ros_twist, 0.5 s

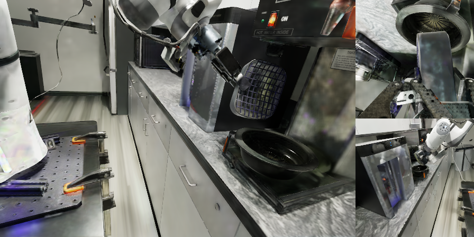R 515 -176 186, 51 -61 -61, 56 77 -29, 45. Camera 186 -479 263, 44 81 -40, 90 -43 12

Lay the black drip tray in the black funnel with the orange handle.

twist: {linear: {x: 0.057, y: -0.076, z: -0.075}, angular: {x: 0.22, y: -0.22, z: -0.23}}
gripper: {position: 0.005}
